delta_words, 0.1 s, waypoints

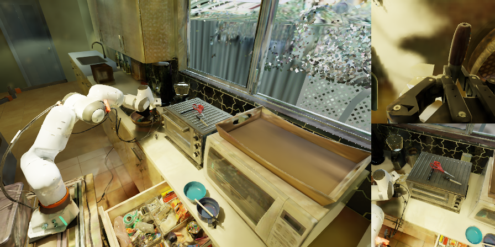R -241 743 1269, 13 94 33, -79 -11 60, 19. Camera 822, 0 52 85, 100 0 0

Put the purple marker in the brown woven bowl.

R down 4 near 3 ccw 1 close 18
